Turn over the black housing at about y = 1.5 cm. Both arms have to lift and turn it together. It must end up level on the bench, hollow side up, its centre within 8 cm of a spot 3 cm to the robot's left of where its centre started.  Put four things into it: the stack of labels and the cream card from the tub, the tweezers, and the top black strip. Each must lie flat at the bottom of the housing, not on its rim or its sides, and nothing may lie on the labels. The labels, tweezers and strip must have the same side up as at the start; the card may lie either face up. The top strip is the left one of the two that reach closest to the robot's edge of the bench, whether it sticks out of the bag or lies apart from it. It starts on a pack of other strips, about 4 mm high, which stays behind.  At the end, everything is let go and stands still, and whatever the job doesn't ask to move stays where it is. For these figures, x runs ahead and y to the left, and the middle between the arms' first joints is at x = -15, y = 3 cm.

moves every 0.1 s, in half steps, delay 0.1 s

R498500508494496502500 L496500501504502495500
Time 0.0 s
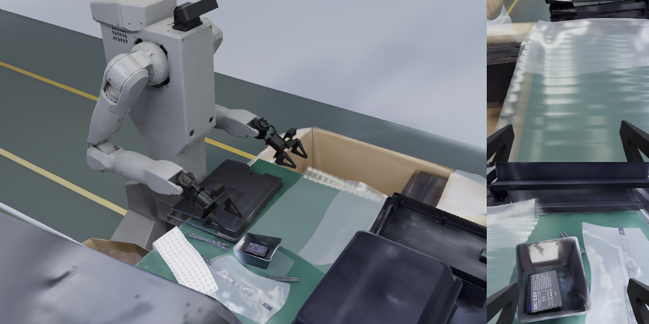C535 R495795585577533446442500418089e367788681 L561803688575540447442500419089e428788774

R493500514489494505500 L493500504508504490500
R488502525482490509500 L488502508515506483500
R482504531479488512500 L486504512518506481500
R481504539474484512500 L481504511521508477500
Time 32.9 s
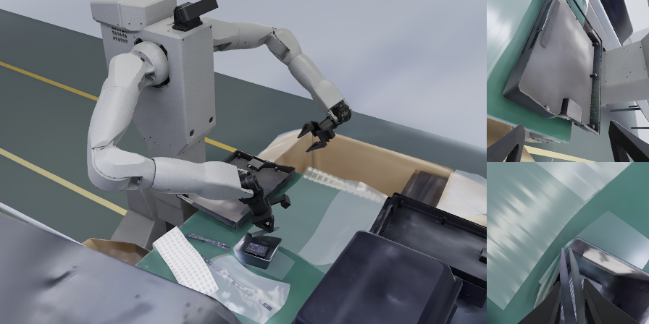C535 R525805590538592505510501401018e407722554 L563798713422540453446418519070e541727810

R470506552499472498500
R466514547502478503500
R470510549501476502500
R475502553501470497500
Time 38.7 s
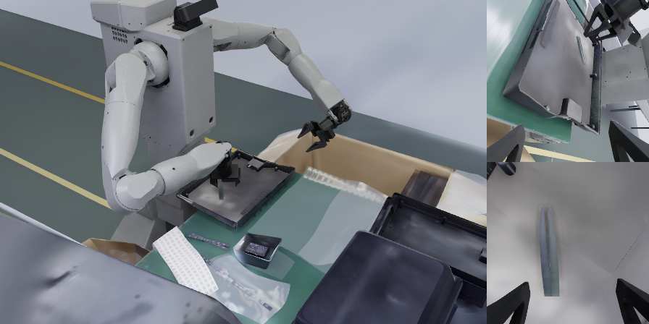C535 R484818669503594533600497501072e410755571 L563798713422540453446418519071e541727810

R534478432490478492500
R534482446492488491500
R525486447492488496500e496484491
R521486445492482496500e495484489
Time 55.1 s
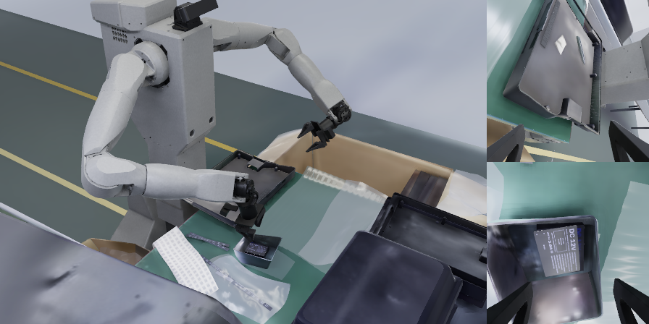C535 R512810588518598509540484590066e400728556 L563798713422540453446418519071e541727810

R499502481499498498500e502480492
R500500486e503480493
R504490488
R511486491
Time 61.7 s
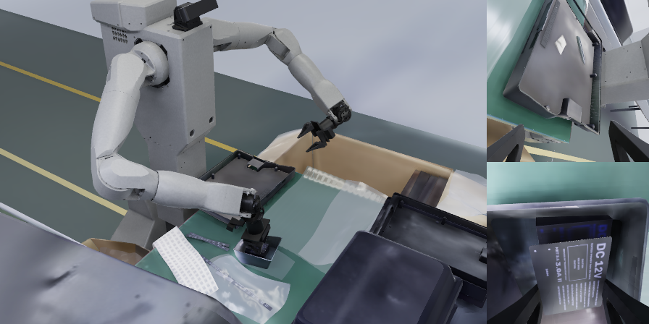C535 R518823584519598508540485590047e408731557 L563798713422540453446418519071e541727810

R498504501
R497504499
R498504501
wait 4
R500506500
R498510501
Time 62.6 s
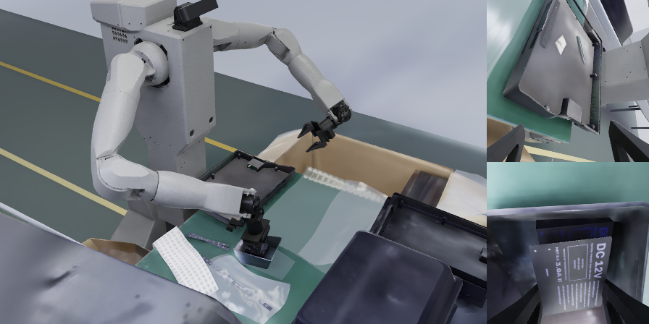C535 R517823585519598508540485590047e408731558 L563798713422540453446418519071e541727810

R497514499
R497514502
R498508501500500500515
R498502501500500500515
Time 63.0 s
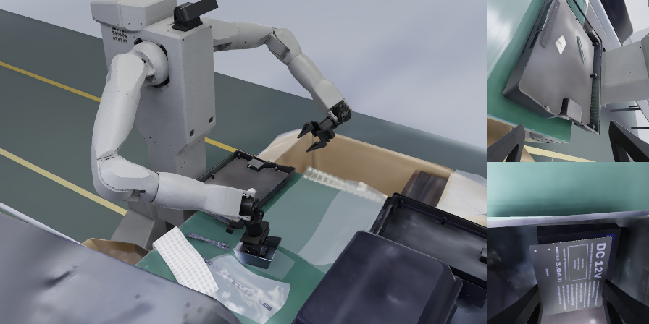C535 R517826585519598508540485590050e408732558 L563798713422540453446418519071e541727810

R500500500500500500510
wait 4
R502500506
R501504512
R501504512
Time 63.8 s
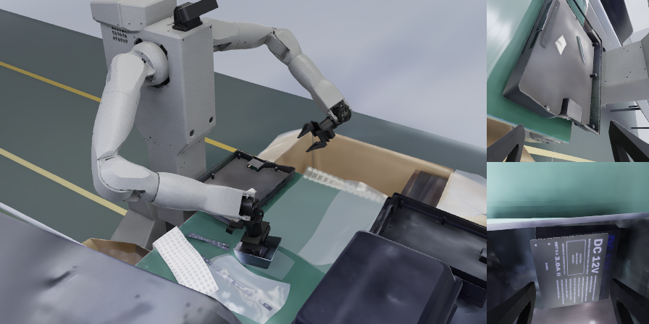C535 R517826585519598508540485590061e408732558 L563798713422540453446418519071e541727810

R499504506
hold
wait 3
R499500503504498499500
R502502503508498497500
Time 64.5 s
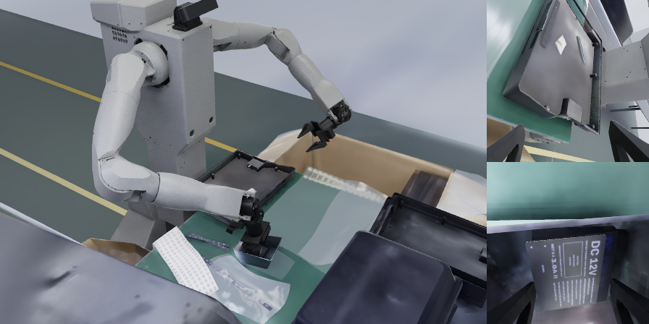C535 R517826586519598508540485590061e408733558 L563798713422540453446418519071e541727810

R502502503509500496500
R500504500509502496500
R500504500506500498500
R499506496
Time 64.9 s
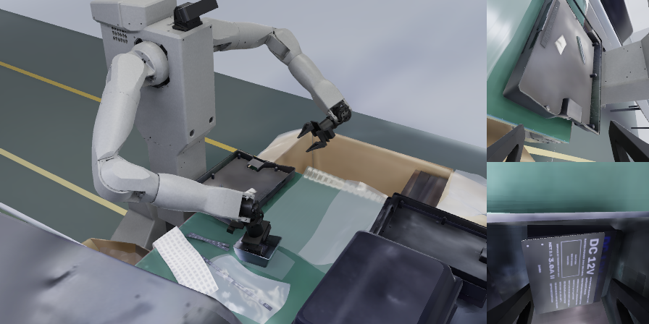C535 R518827588522597514539478589061e408733558 L563798713422540453446418519071e541727810

R499506496
R501506497
R499504496494500502500
R498502494491500504500
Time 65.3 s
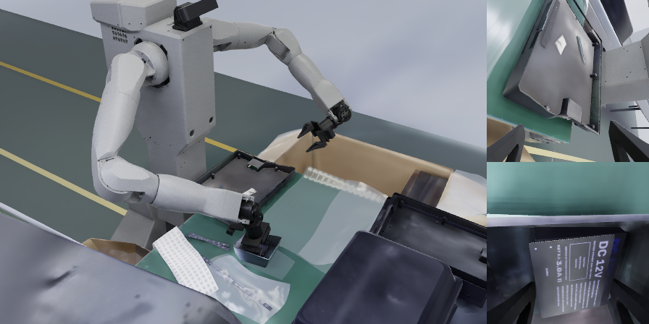C535 R518828587521597514539479589061e408734558 L563798713422540453446418519071e541727810

R498500494489500505500
R497498492487500506500
R498498494491500504495
R502496496497500499495
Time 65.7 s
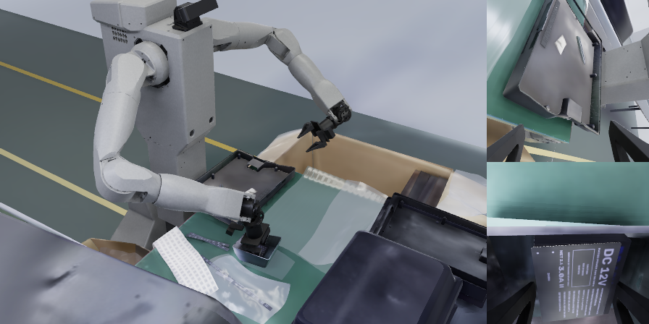C535 R517829586517598506540487591061e409734559 L563798713422540453446418519071e541727810

R503496498501500497492
R503496498500500500492
R503496498500500500492
R503496498499500498495
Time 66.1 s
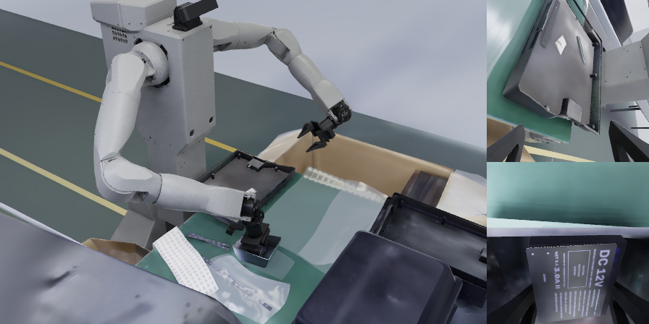C535 R517829586517598506540488591056e410734559 L563798713422540453446418519071e541727810

R502496496499500498506
R502496499
R502498499
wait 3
R505494497
R507490493
R509474489
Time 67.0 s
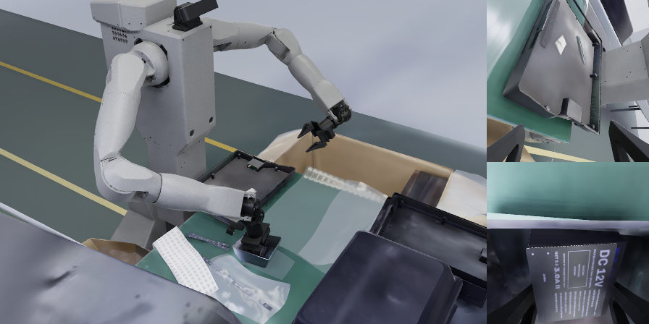C535 R517828585517598505540488591056e410733559 L563798713422540453446418519071e541727810

R511462488
R509438484
R502420484
R494408484
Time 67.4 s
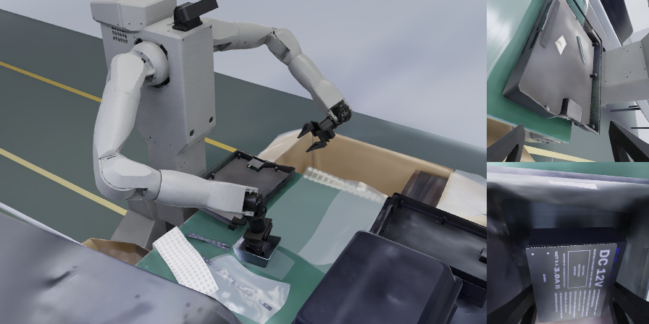C535 R519820584517598505540488591056e409730557 L563798713422540453446418519071e541727810

R491406487
R494442492
R498480494
hold
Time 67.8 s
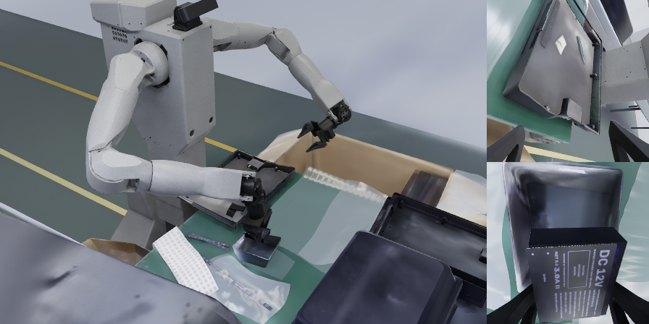C535 R518804582518598505540488591056e405724555 L563798713422540453446418519071e541727810

R495508503
R497504502
hold
hold
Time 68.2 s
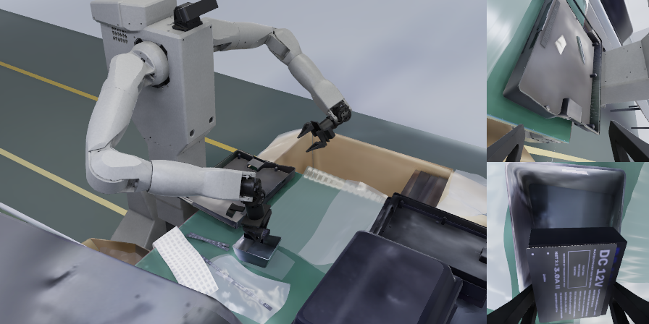C535 R517805582518598505540488591056e405724555 L563798713422540453446418519071e541727810

R493504522
R487504542501502502500
R481504565503504501500
R481504575
R482504567500502500500
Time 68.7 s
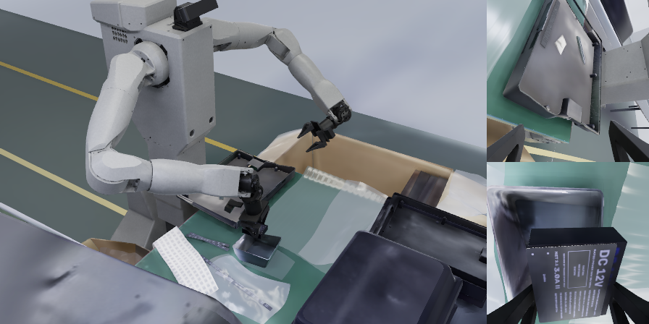C535 R515805589518598504542488590056e405725555 L563798713422540453446418519071e541727810

R481504565500504500500
R480502571
R479502577503504501500
R485504556e499526510
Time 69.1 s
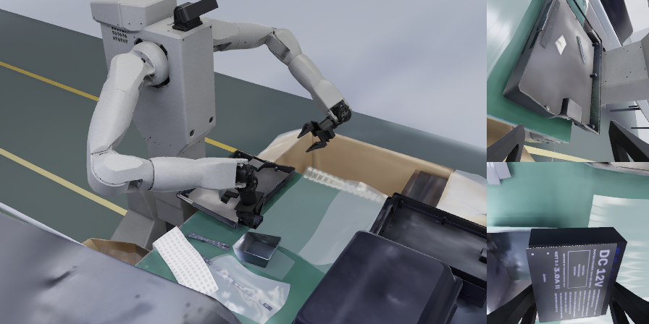C535 R512806602518598503545489589056e406727556 L563798713422540453446418519071e541727810

R485506556e501532512
R478510565500504500500
R473512578
R483506562
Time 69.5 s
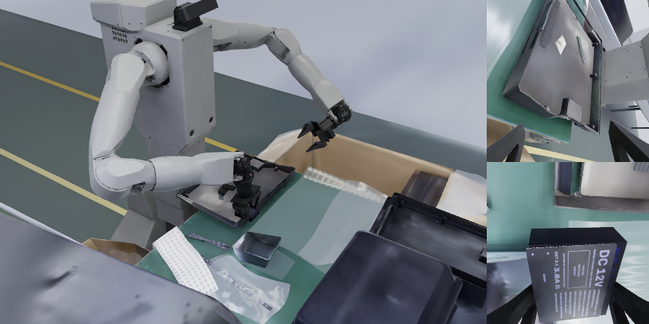C535 R508807613518598503547489587056e406732558 L563798713422540453446418519071e541727810

R487506557502502499500
R484510559
R479514569500504500500
R482514560e507536517
